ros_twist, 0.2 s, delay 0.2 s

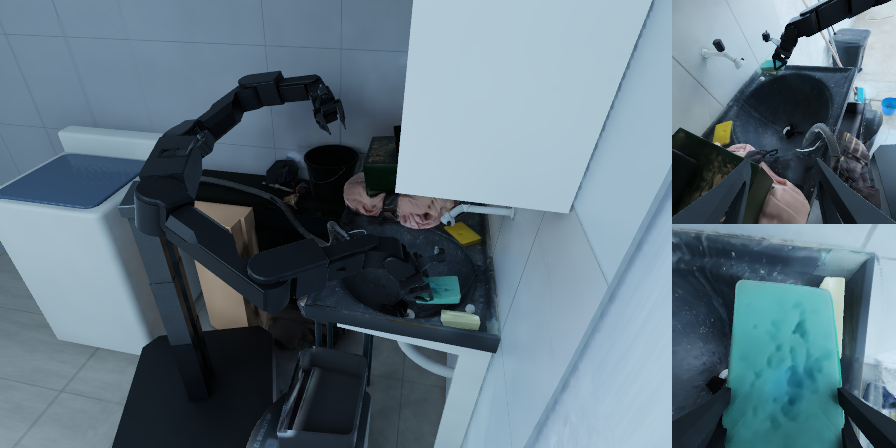R 664 -368 78, 64 -2 -77, -15 -98 -10, 67. L 497 171 325, 23 -88 -42, -95 -10 -31, 50. Camera 316 -1114 826, 11 82 -56, 99 -14 0

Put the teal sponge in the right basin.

right_twist: {linear: {x: -0.038, y: 0.104, z: -0.005}, angular: {x: -0.37, y: 0.16, z: 0.35}}
right_gripper: {position: 0.052}
left_twist: {linear: {x: 0.000, y: 0.000, z: 0.000}, angular: {x: 0.00, y: 0.00, z: 0.00}}
left_gripper: {position: 0.050}
